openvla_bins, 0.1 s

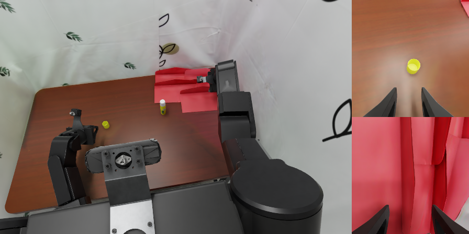R 166 -152 990, -27 16 95, -9 -99 14, 51. L -342 48 839, 15 -27 95, 99 2 -15, 29. Camera 818, 0 -54 -84

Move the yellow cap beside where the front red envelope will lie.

128 128 128 128 128 128 132 130 128 138 129 127 132 169
